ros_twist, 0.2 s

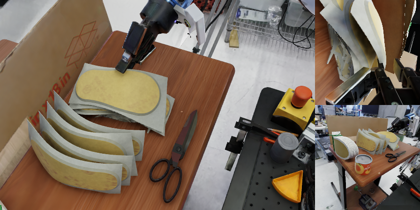R 631 -86 100, 22 87 -44, -3 45 89, 24. Camera 363 353 670, 23 -54 -81, -92 -40 0

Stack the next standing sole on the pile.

twist: {linear: {x: 0.004, y: -0.035, z: -0.003}, angular: {x: -0.63, y: -0.03, z: 0.01}}
gripper: {position: 0.024}
